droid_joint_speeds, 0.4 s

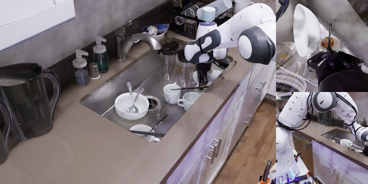R joints -22 39 -7 -95 3 134 -78, 592 -332 -109, -4 -4 -100, -76 65 1, 7. Camera -15 687 768, 56 -54 -62, -69 -72 0

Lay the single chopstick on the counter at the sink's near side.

[0.00, -0.38, 0.03, -0.02, -0.07, -0.32, -0.24, 1.00]
